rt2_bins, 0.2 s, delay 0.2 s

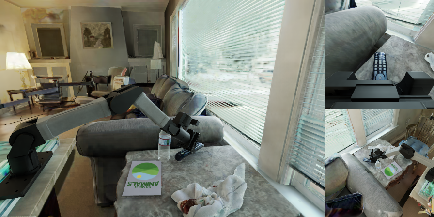R 616 213 49, 69 38 -62, 49 -87 0, 45. Camera 281 -484 504, 25 93 -28, 97 -26 0

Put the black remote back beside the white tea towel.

0 128 129 123 128 128 128 255
